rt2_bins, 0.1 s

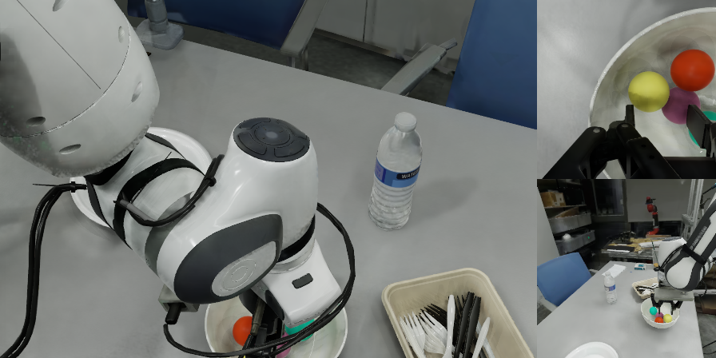R 488 -61 61, 0 0 -100, 91 41 0, 52. Camera 105 -353 835, 56 43 -71, 61 -79 0

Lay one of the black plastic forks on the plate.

0 130 128 134 128 128 128 106
